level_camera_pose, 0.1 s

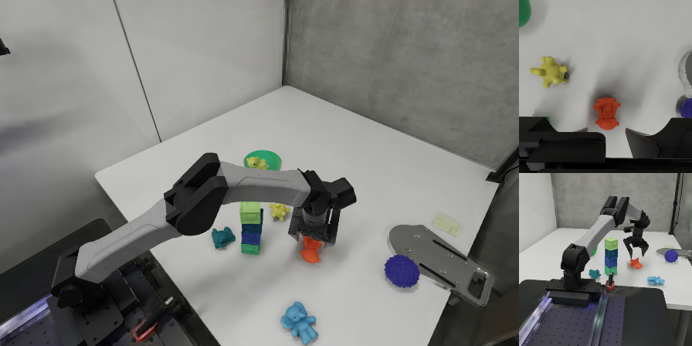R 150 648 394, 18 93 31, 94 -7 -33, 74. Camera 731, 0 69 73, 100 0 0
R538662349518593531594493467074

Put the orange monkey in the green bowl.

R539669349519593531594492467074
